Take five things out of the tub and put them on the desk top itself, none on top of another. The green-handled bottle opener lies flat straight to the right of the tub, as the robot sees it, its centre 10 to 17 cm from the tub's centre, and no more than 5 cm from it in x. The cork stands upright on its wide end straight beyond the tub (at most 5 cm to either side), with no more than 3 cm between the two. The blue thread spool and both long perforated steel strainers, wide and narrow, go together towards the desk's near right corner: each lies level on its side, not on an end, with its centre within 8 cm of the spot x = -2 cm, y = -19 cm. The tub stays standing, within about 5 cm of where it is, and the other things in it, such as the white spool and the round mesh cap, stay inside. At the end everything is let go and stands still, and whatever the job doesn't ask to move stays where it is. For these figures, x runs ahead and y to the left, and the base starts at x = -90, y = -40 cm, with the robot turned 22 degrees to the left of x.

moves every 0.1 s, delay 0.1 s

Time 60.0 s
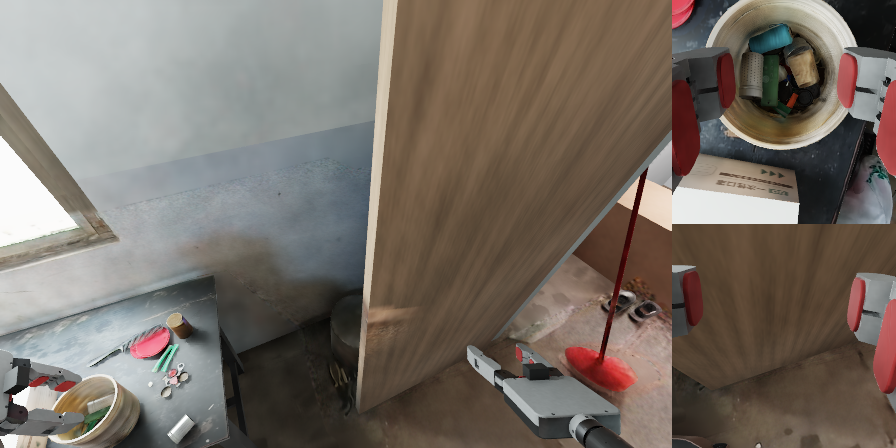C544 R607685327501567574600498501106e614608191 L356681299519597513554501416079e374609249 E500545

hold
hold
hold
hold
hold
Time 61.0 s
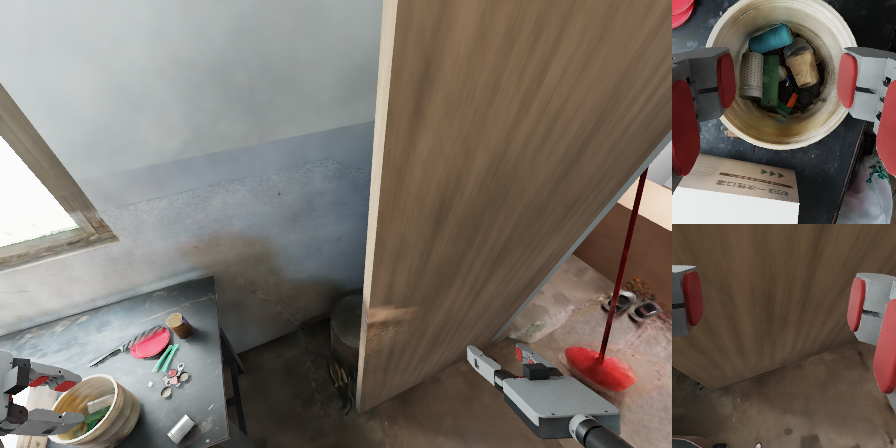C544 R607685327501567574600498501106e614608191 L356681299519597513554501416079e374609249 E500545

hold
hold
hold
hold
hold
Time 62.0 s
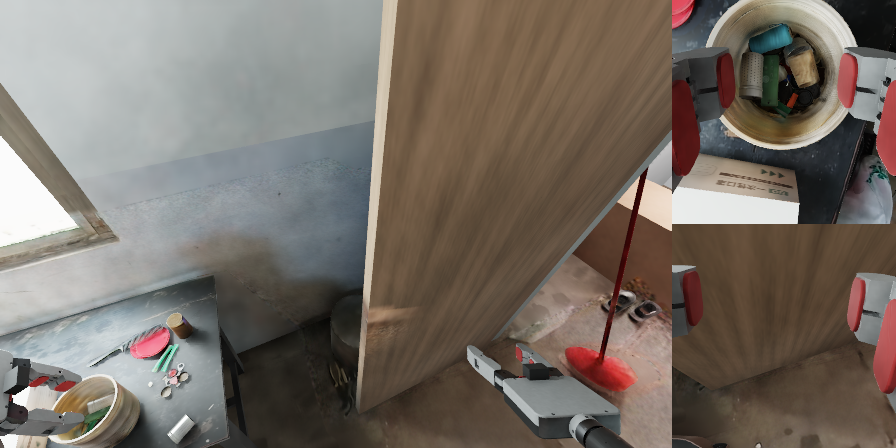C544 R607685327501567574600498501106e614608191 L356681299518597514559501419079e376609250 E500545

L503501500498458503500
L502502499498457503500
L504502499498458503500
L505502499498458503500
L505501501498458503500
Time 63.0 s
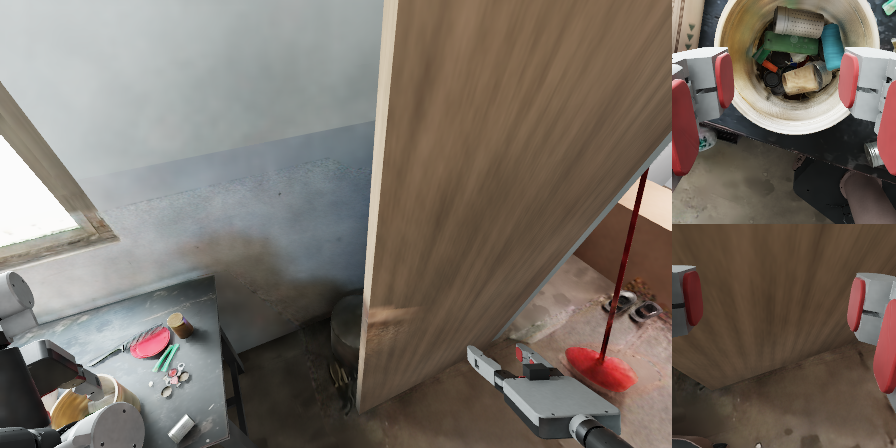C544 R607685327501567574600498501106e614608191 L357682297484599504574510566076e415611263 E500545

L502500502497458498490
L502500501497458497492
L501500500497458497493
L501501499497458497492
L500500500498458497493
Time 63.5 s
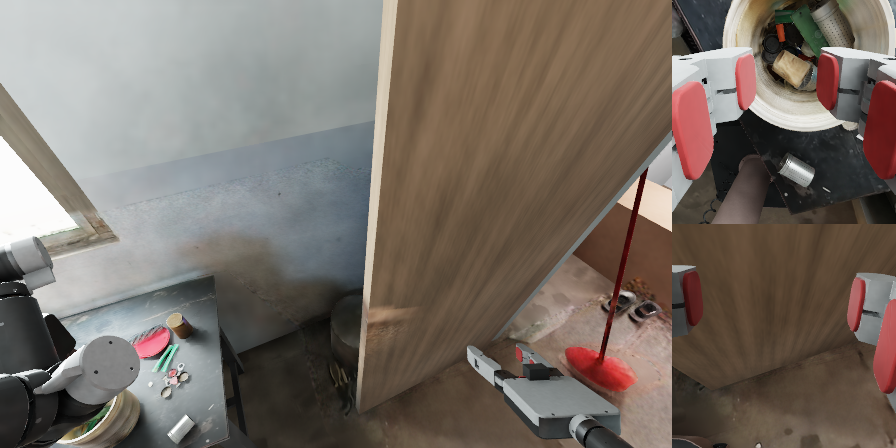C544 R607685327501567574600498501106e614608191 L358683297493599487501513599051e412601277 E500545

L500500500498457497491
L501501500497457497489
L500501501497458497489
L501504500498468497500
L501507499499477498496
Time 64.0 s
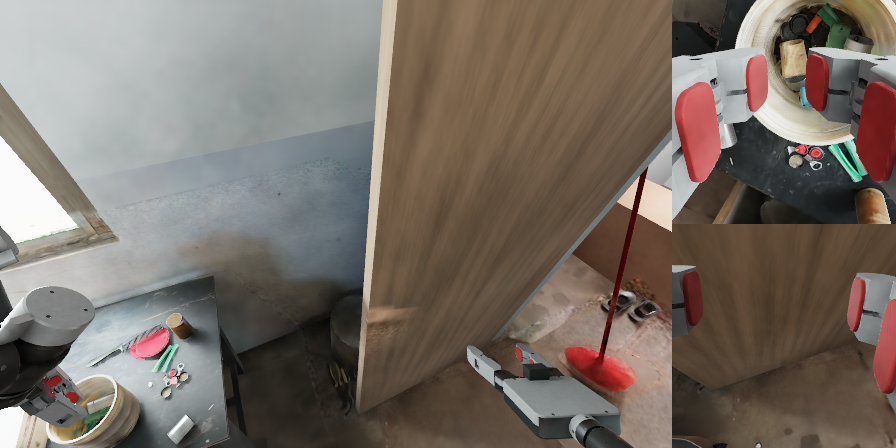C544 R607685327501567574600498501106e614608191 L358684296511598483430519569033e400592285 E500545

L499519499500488499494
L500530499
L500534498
L501535498
L501530498498501499500
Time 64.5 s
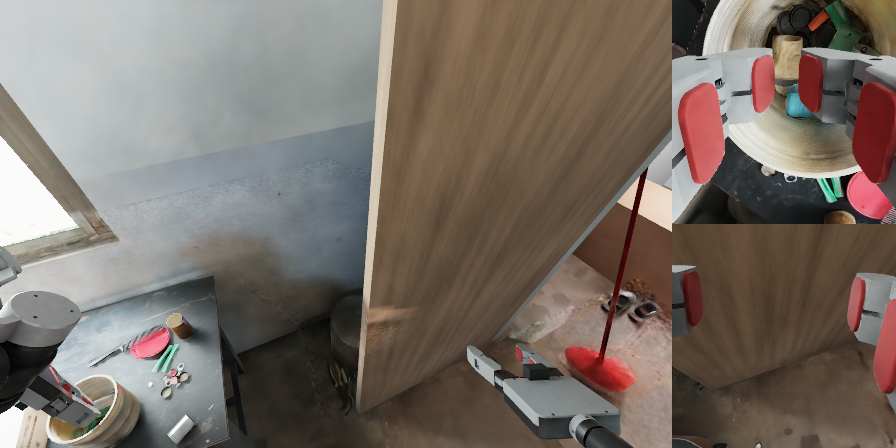C544 R607685327501567574600498501106e614608191 L358697297515598486421520558025e395593283 E500545

L502524496496501497500
L504521495495500496500
L503519495495500496500
L501510497497501498500
L499501498
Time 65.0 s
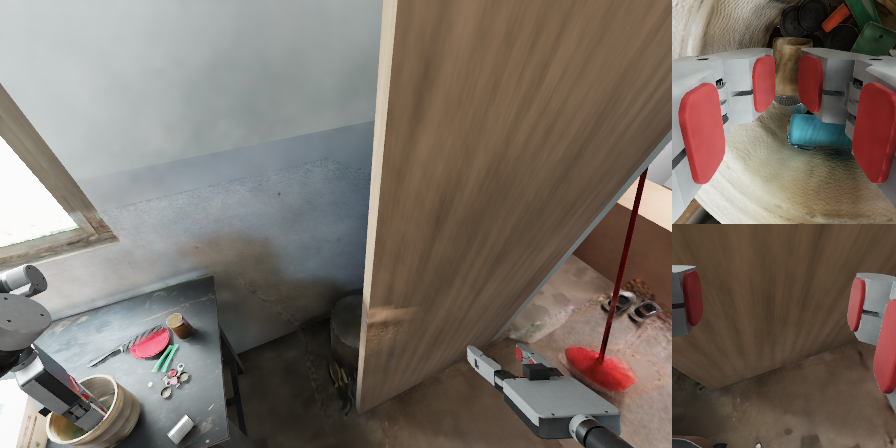C544 R607685327501567574600498501106e614608191 L360710295520596479422529556023e385592282 E500545

hold
hold
hold
hold
hold
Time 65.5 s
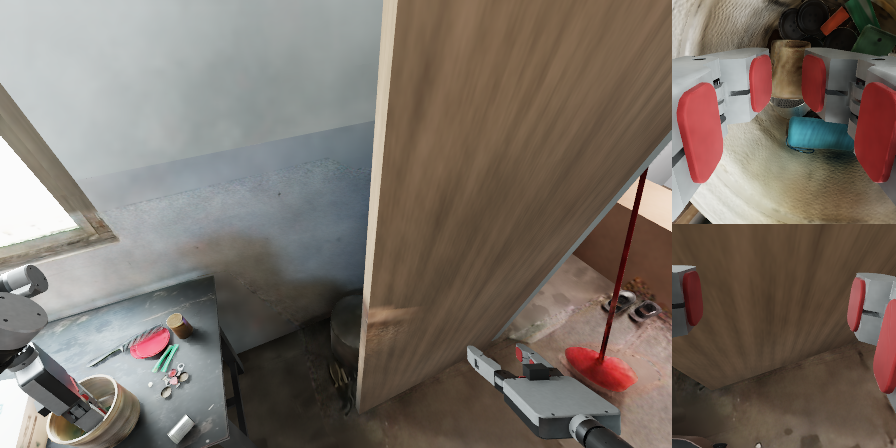C544 R607685327501567574600498501106e614608191 L360710295520596479423529556026e384591282 E500545

hold
hold
hold
hold
hold
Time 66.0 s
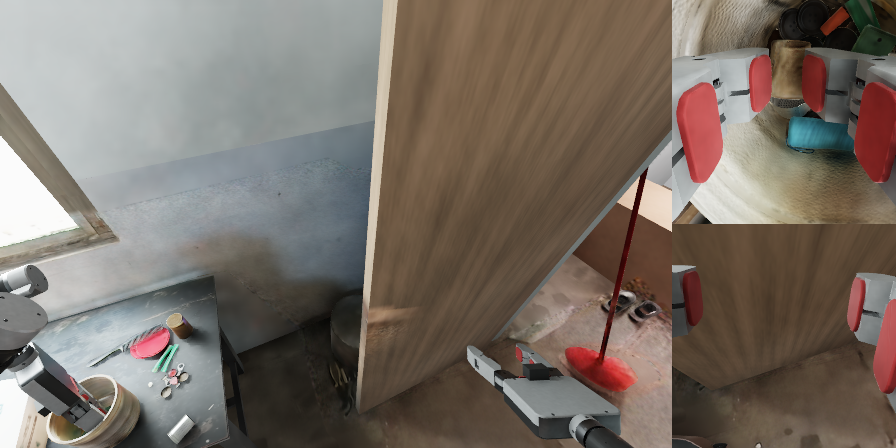C544 R607685327501567574600498501106e614608191 L360710295520596479423529556028e384591282 E500545

hold
hold
hold
hold
hold
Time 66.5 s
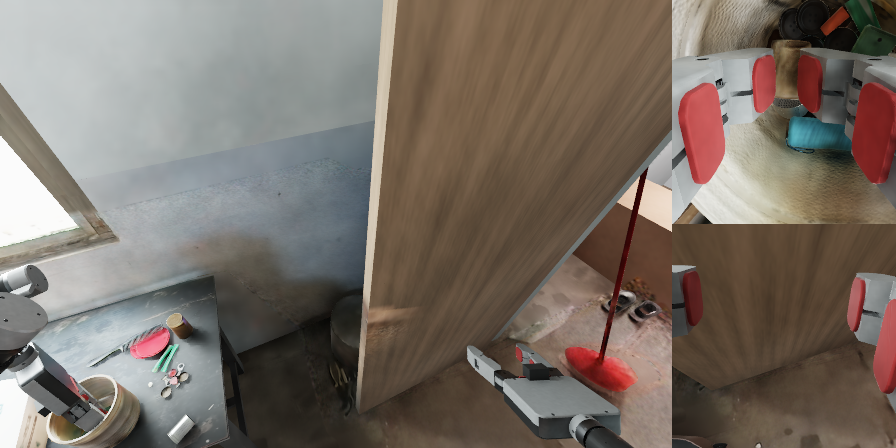C544 R607685327501567574600498501106e614608191 L360710295520596479423529556023e384591282 E500545

hold
hold
hold
hold
hold
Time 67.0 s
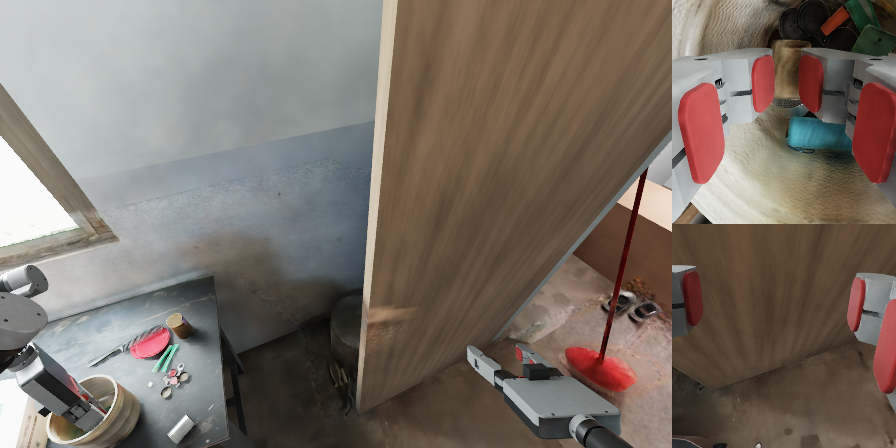C544 R607685327501567574600498501106e614608191 L360710295520596479423529556023e384591282 E500545

hold
hold
hold
hold
hold
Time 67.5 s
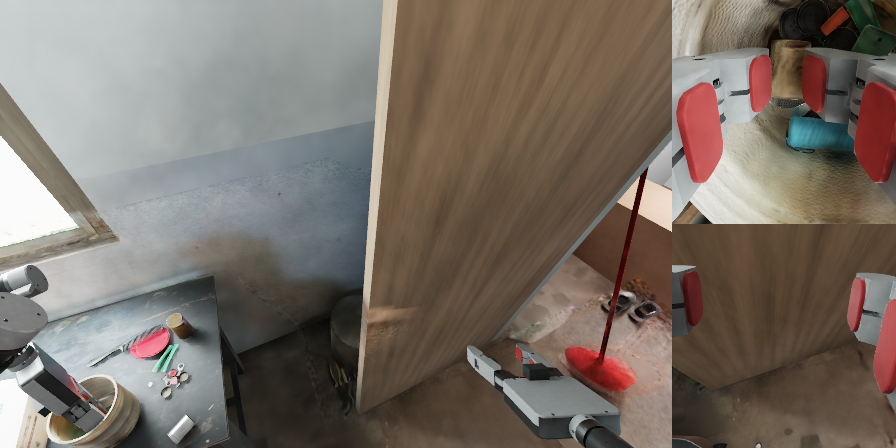C544 R607685327501567574600498501106e614608191 L360710295520596479423529556027e384591282 E500545

L500503501
L500506502
L500505501
L500505500500499501505e502502499
L500504500e502503499
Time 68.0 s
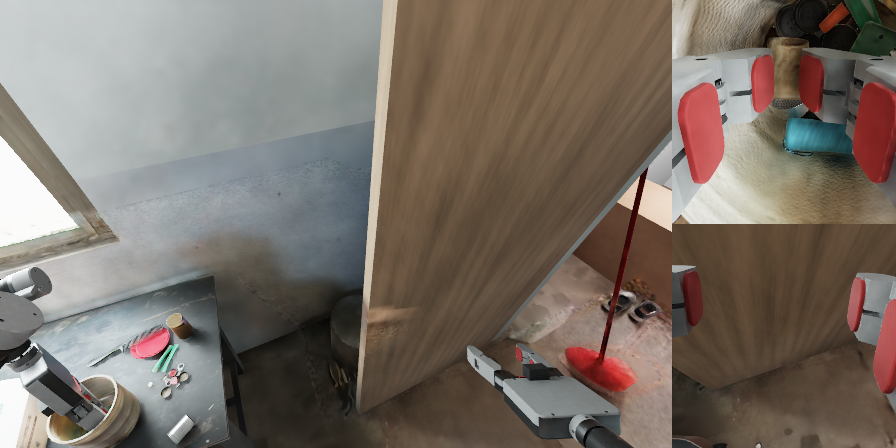C544 R607685327501567574600498501106e614608191 L360712295520596479422529556026e383590282 E500545

L501504499
L500502500
L502500501
hold
hold
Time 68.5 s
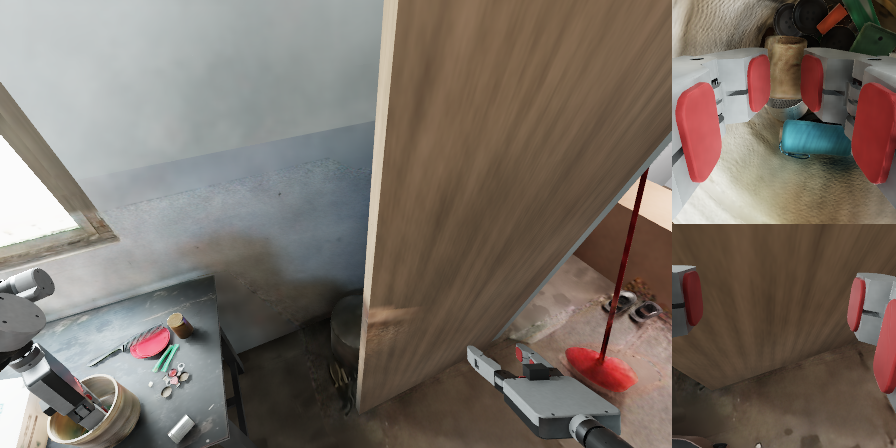C544 R607685327501567574600498501106e614608191 L360713295519596479422528556029e383590282 E500545

hold
hold
hold
hold
hold
hold
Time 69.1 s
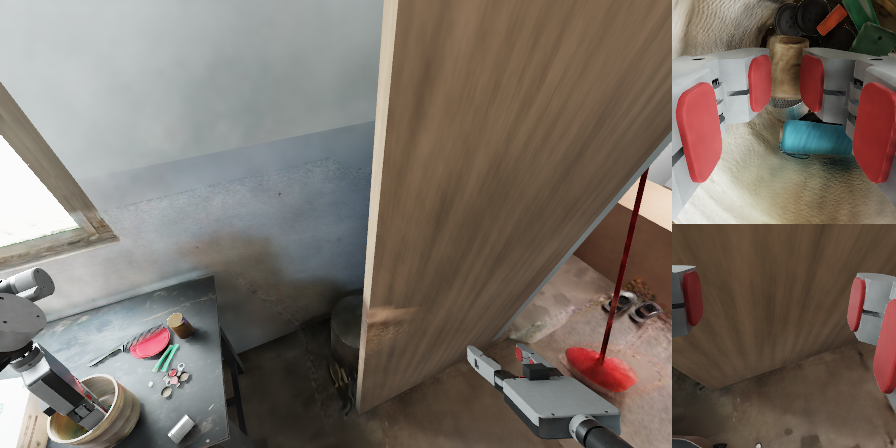C544 R607685327501567574600498501106e614608191 L360713295519596479422528556025e383590282 E500545

hold
hold
L500499500500500500493
L500499500500500500493
hold
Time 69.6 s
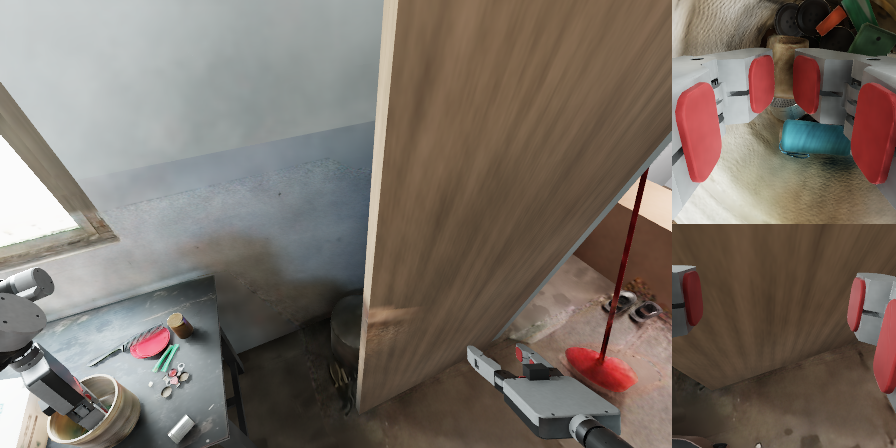C544 R607685327501567574600498501106e614608191 L360713295519596479422528556018e383591282 E500545

hold
hold
hold
hold
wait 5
L499502500502508499500
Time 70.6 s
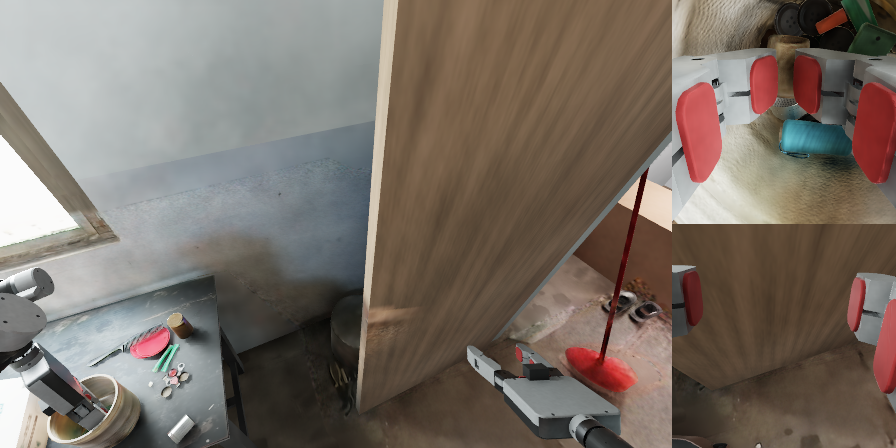C544 R607685327501567574600498501106e614608191 L360713295519596479422528556017e384591282 E500545

L499503500504516499500
L499502500504518498500
L499502499504518497500
L497501499505518497500
L500500500500500500500
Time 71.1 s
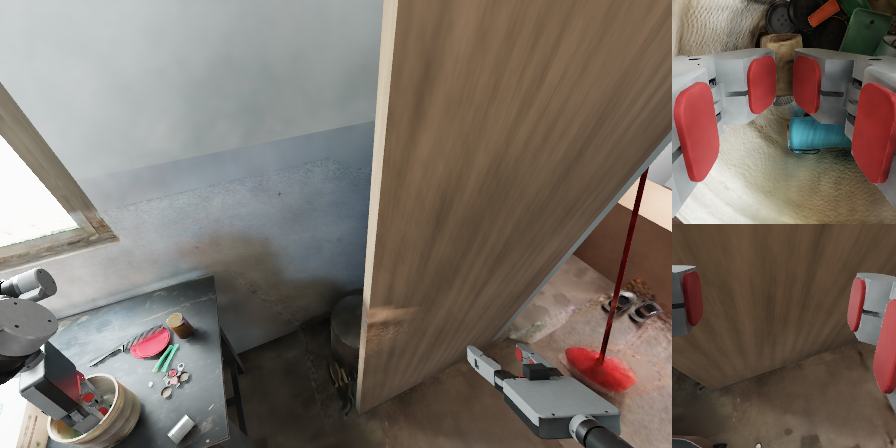C544 R607685327501567574600498501106e614608191 L359713296517597480440526575017e387593281 E500545

L500500500500500500500
L498501500503512498500
hold
hold
hold
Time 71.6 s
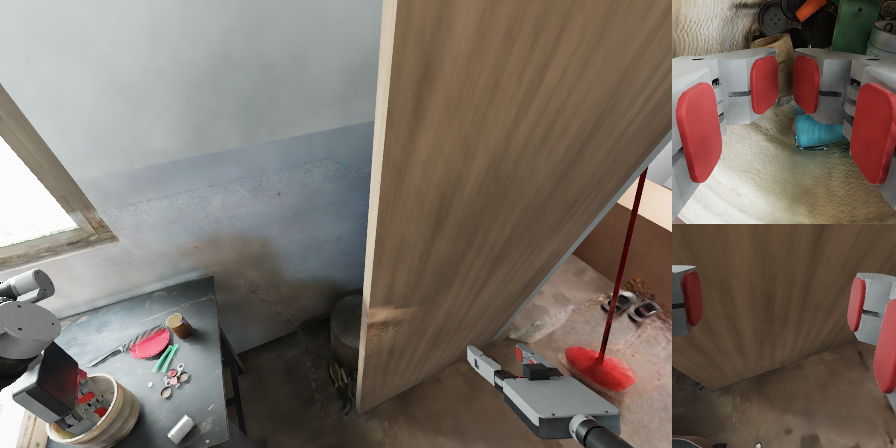C544 R607685327501567574600498501106e614608191 L359713296516597481445525580017e389595281 E500545

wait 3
L499490501503500502500
L498481503506500503500
L499475504509499505500
L497470505512499507500
L500463503507500504500
L502458501
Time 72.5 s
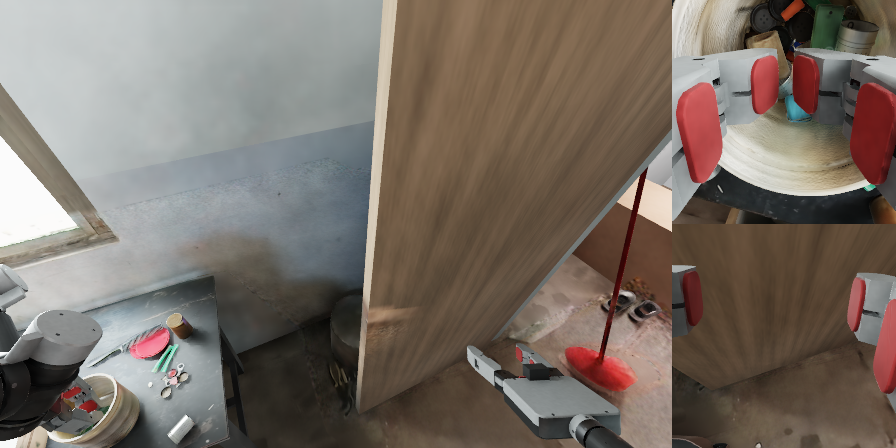C544 R607685327501567574600498501106e614608191 L357700297509599494444510582017e404599279 E500545

L499466503500499500505
L497474503500499501505
L497482504498497506520
L496488504497494511521
L497491504496494511525
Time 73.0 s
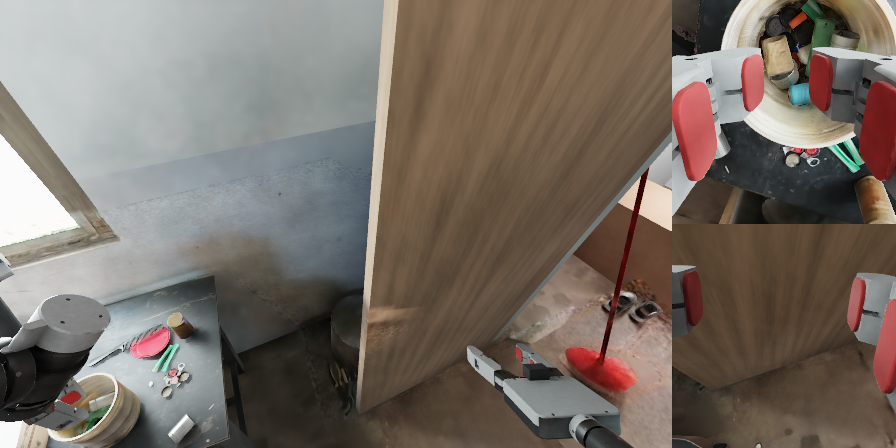C544 R607685327501567574600498501106e614608191 L356686297502600492439508579040e409595283 E500545

L498492505495494511519
L497491505496495511524
L497491504496495511518
L499496503497497506505
L501499501
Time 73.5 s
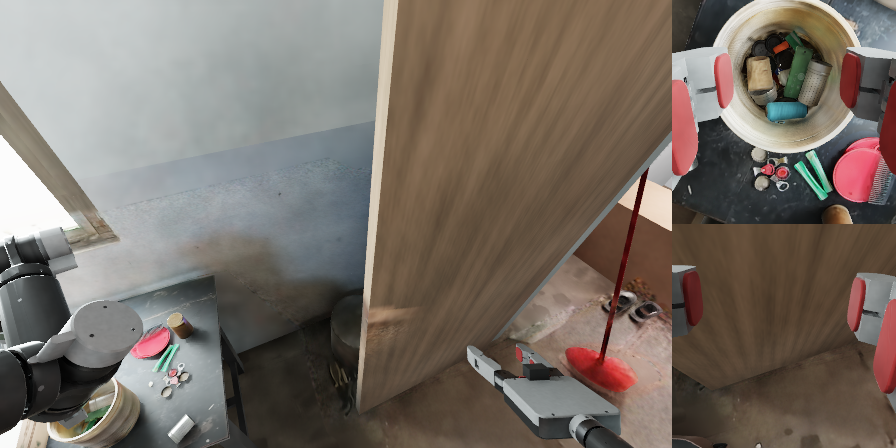C544 R607685327501567574600498501106e614608191 L354681300484597484430500571079e420594283 E500545

hold
hold
hold
hold
hold
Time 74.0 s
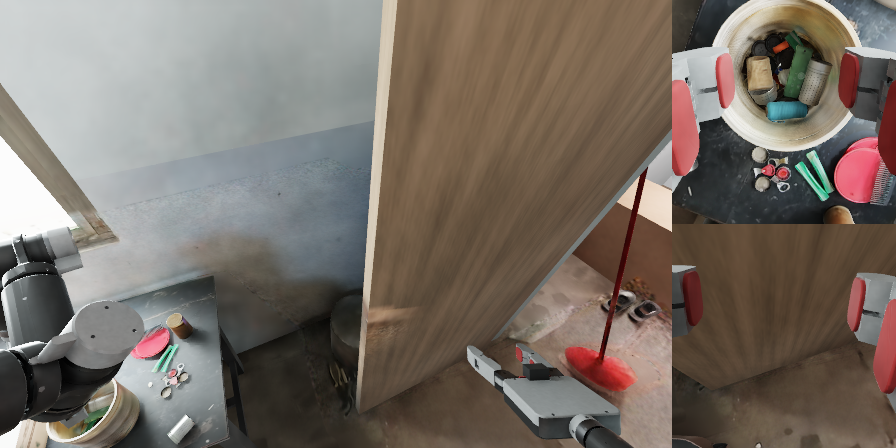C544 R607685327501567574600498501106e614608191 L354681300483597483430500571079e420594283 E500545

hold
hold
hold
hold
hold
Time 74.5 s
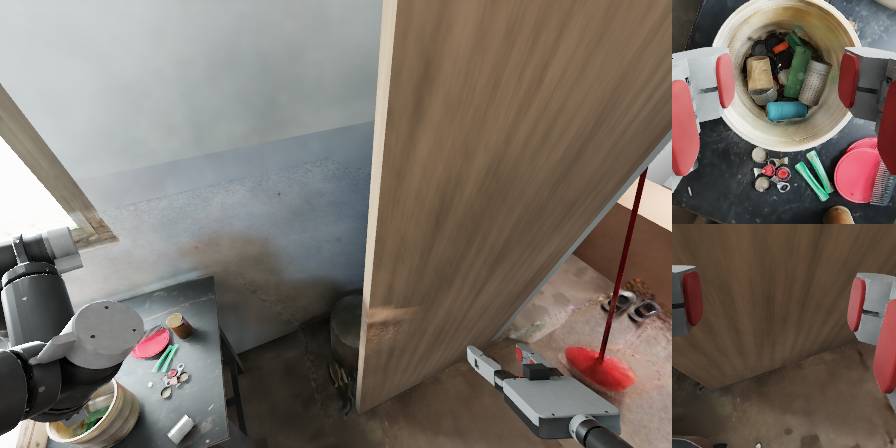C544 R607685327501567574600498501106e614608191 L354681300483597483430500571079e420594283 E500545

hold
hold
hold
hold
L495501511504505504500
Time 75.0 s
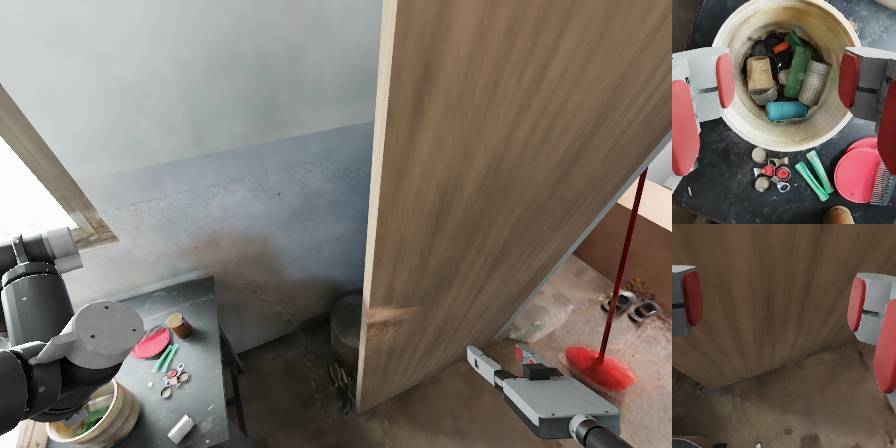C544 R607685327501567574600498501106e614608191 L354681300483597483430500571079e421594282 E500545

L489503521508509508500
L487506527511513511500
L485508531513517513500
L492519519508510508500
L498529506502503502500e495519480
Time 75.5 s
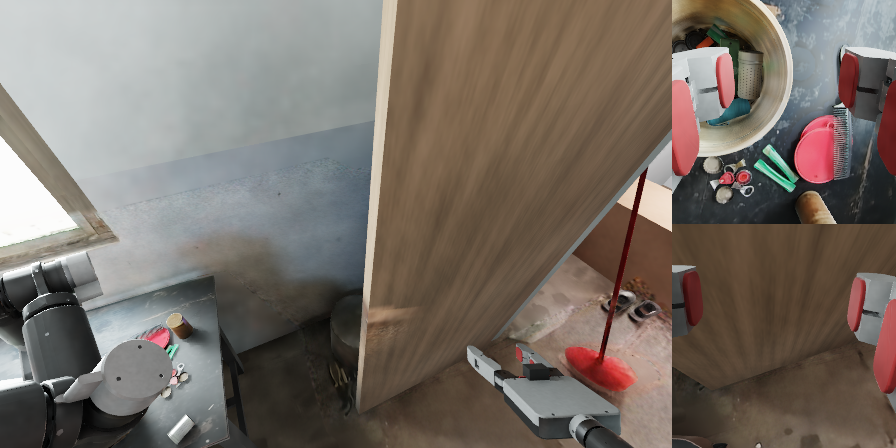C544 R607685327501567574600498501106e614608191 L347684313465593506448475582080e431600272 E500545

L499532502e488518483
L499532499
L500527498
L500522498
L500519499
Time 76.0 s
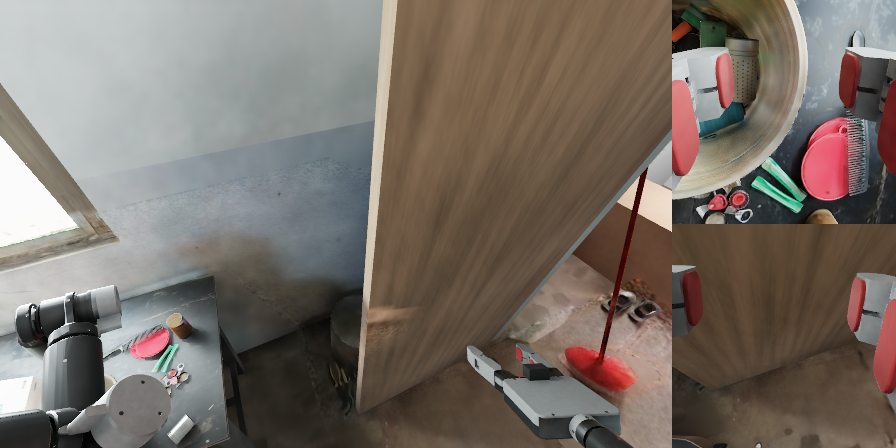C544 R607685327501567574600498501106e614608191 L347699315464593508451473583080e428607265 E500545

L500518499e490510490
L500517499e489510489
L500517498
L500509498
hold
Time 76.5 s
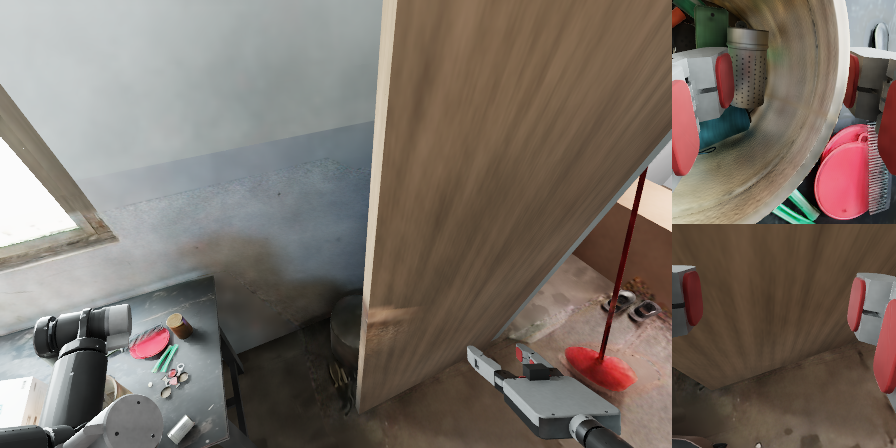C544 R607685327501567574600498501106e614608191 L347709314464593508450474583080e424610261 E500545

hold
hold
hold
hold
hold
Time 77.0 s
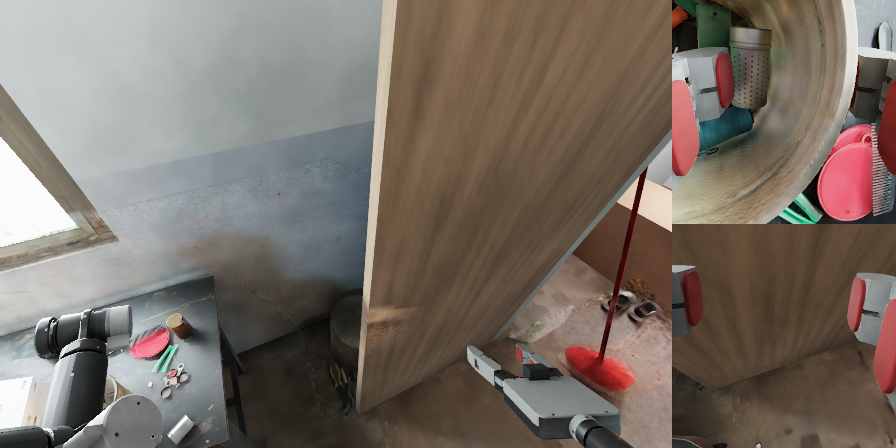C544 R607685327501567574600498501106e614608191 L347709314464593508451474583080e424610261 E500545

hold
hold
hold
hold
hold
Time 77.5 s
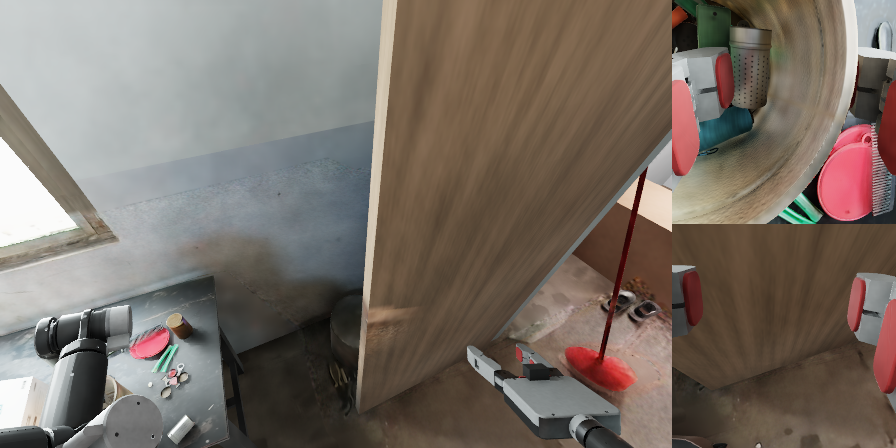C544 R607685327501567574600498501106e614608191 L347709314464593508451474583080e424610261 E500545

hold
hold
hold
hold
hold
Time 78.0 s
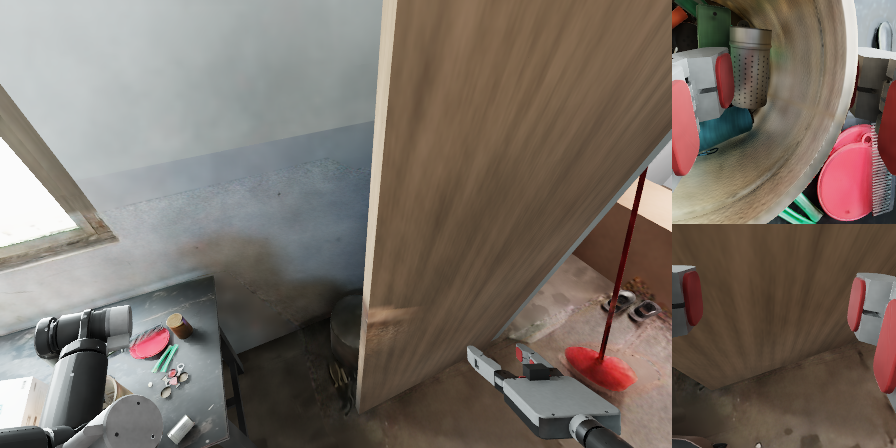C544 R607685327501567574600498501106e614608191 L347709314464593508451474583080e424610261 E500545

hold
hold
hold
hold
hold
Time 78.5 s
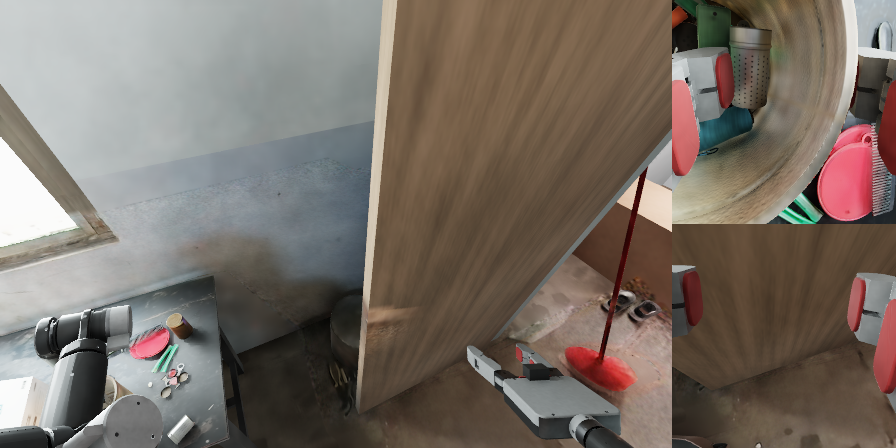C544 R607685327501567574600498501106e614608191 L347709314464593508451474583081e424610261 E500545

hold
hold
hold
hold
hold
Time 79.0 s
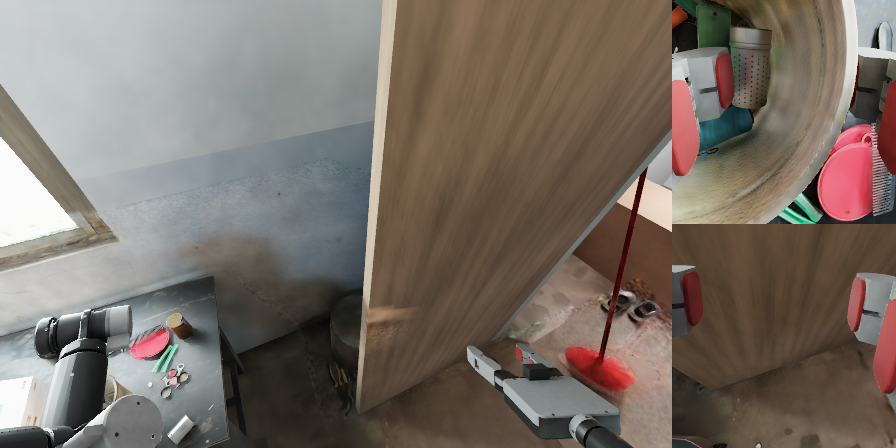C544 R607685327501567574600498501106e614608191 L347709314464593508451474583081e424610261 E500545

hold
hold
hold
hold
hold
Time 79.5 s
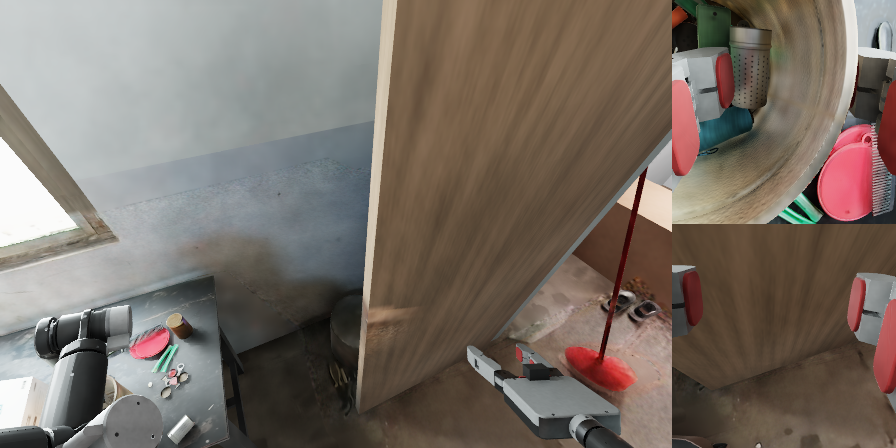C544 R607685327501567574600498501106e614608191 L347709314464593508451474583080e424610261 E500545

hold
hold
hold
hold
hold
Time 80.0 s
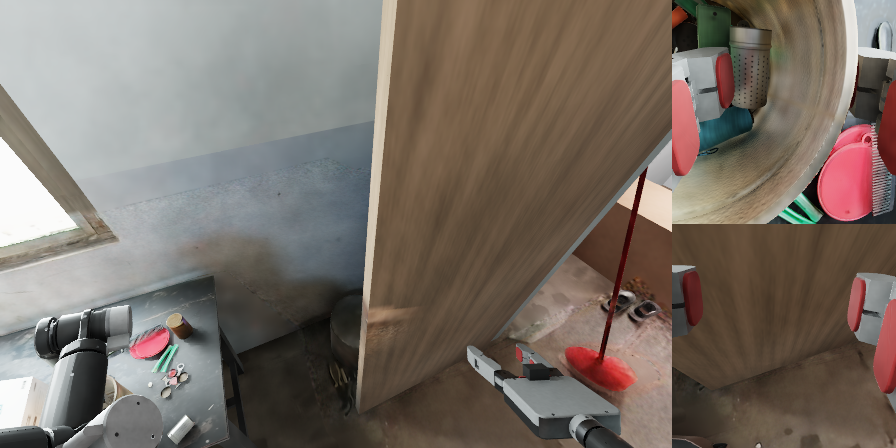C544 R607685327501567574600498501106e614608191 L347709314464593508451474583080e424610261 E500545

hold
hold
hold
hold
hold
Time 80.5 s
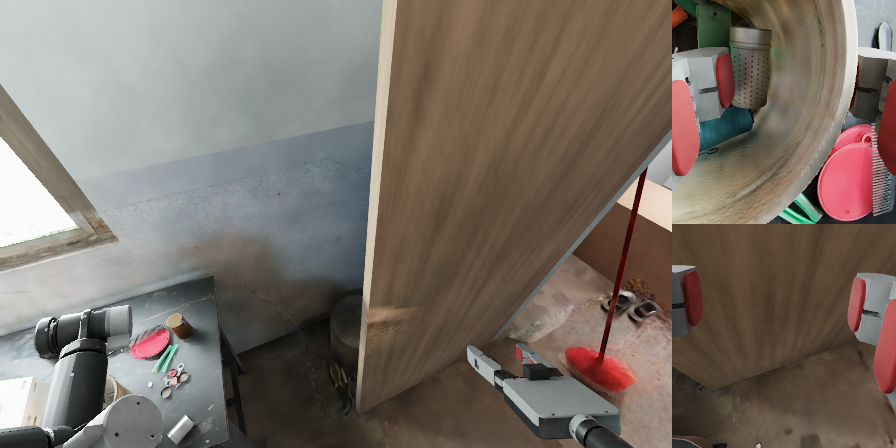C544 R607685327501567574600498501106e614608191 L347709314464593508450474583080e424610261 E500545

hold
hold
hold
hold
hold
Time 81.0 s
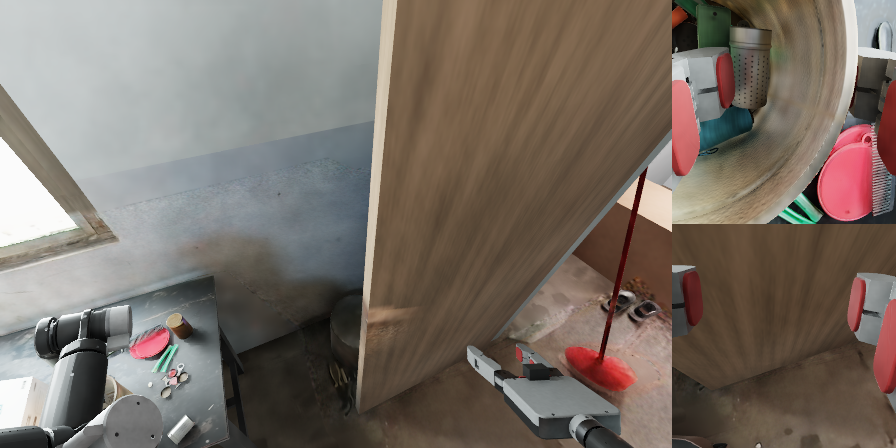C544 R607685327501567574600498501106e614608191 L347709314464593508450474583080e424610261 E500545

hold
hold
hold
hold
hold
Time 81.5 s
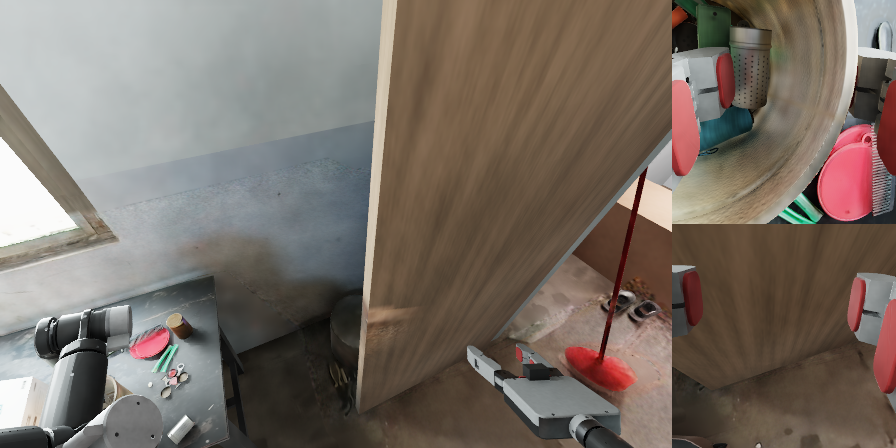C544 R607685327501567574600498501106e614608191 L347709314464593508450474583080e424610261 E500545

hold
hold
hold
hold
L500503500
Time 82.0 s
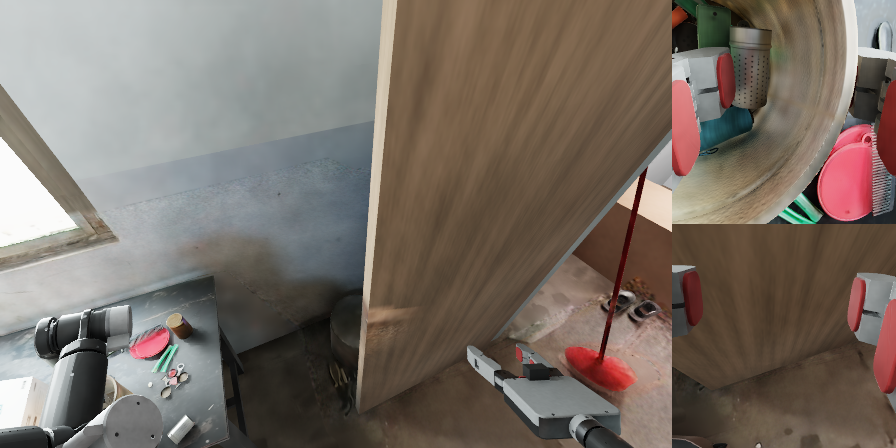C544 R607685327501567574600498501106e614608191 L347709314464593508450474583080e424610261 E500545

L500506500
L500506499
L499506498
L498504497500492500512
L496502496500485500512e488499509
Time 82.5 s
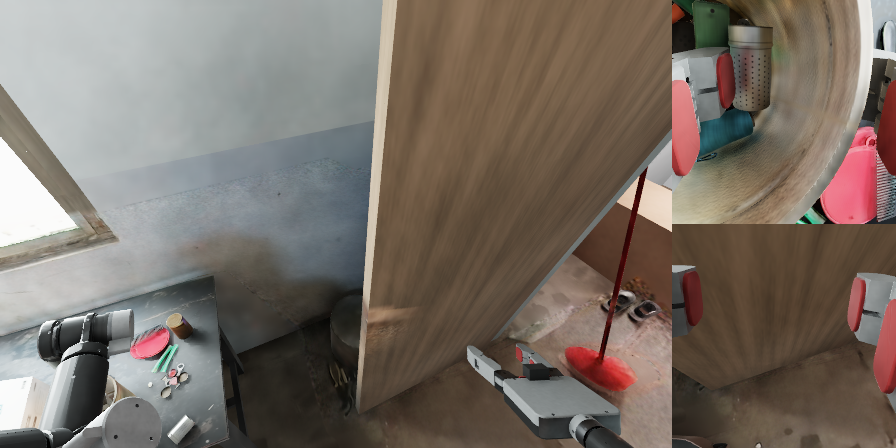C544 R607685327501567574600498501106e614608191 L346711314463593507449473582082e423611260 E500545

L496499496501486501512e493501503
L495496495503487503509
L497497494503487503510
L499499494501487501506
L499500494499487499505
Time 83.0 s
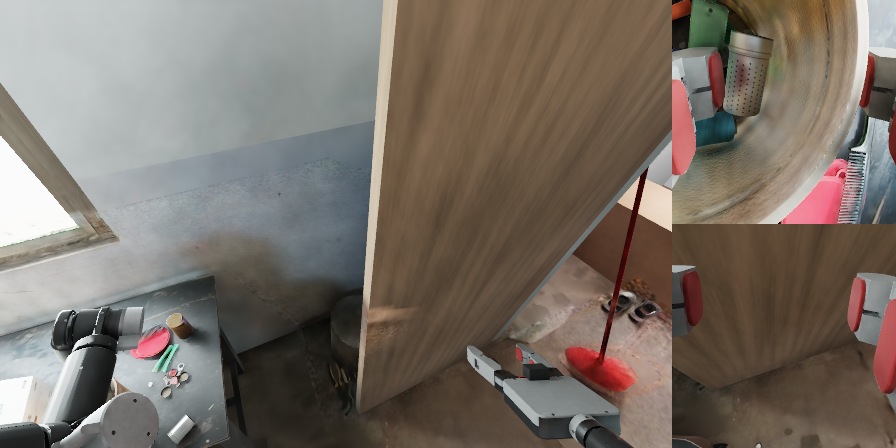C544 R607685327501567574600498501106e614608191 L344710312459591501431468565100e421610263 E500545

L498500494498488497500
L498501494497489495500
L497501495496489493500
L498493497497494496500
L498484501
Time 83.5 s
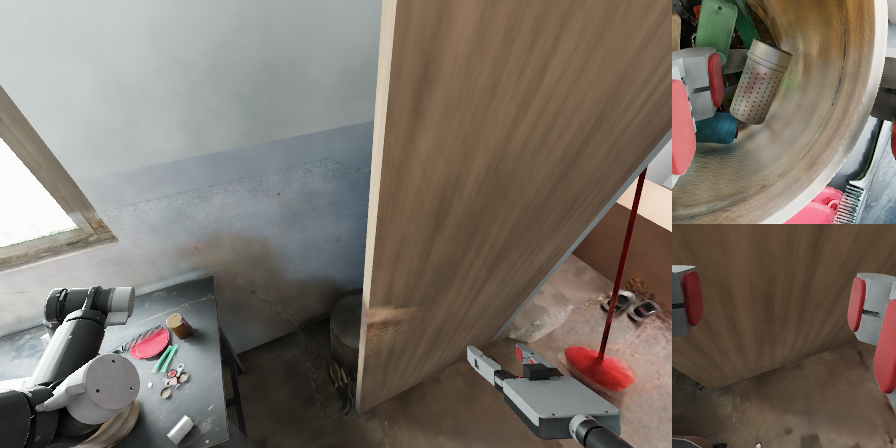C544 R607685327501567574600498501106e614608191 L343710309468594488416478550104e413605273 E500545

L500477501
L500472501
L501468501
L501466501
L500464501
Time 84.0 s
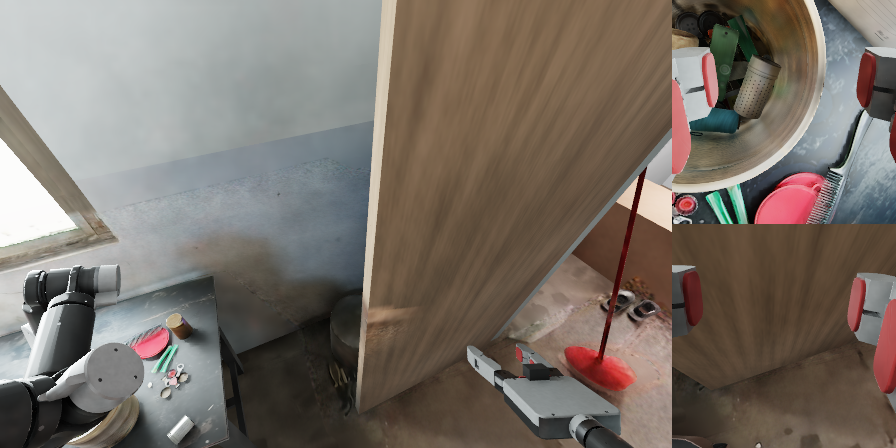C544 R607685327501567574600498501106e614608191 L343696307468594487416479550104e415602276 E500545

L500462502
L511472494498500493487
L522482486496500487486e484489514
L521488486496499487489e484491511
L517493488496500489493
